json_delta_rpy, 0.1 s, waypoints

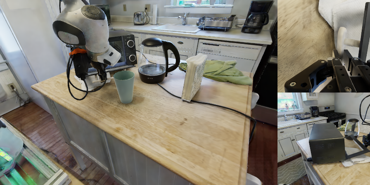R 458 -47 56, 27 36 -89, 52 72 46, 15. Camera 18 -556 391, 70 46 -55, 53 -85 -4

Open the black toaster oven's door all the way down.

{"arm": {"position": {"x": -0.1, "y": -0.6, "z": -12.0}, "rotation": {"roll": 1.4, "pitch": -0.2, "yaw": 1.5}, "grip": 0.28}}
